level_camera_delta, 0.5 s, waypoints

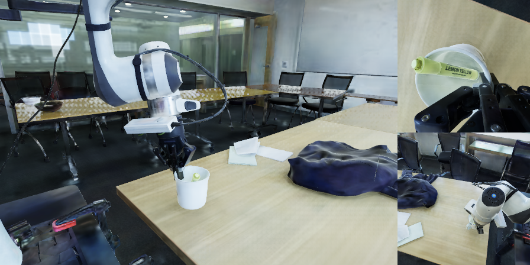R -53 309 605, 17 98 -9, -86 19 48, 7. Camera 413, 0 29 96, 100 -1 0

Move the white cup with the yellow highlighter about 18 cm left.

R413494601500500500494
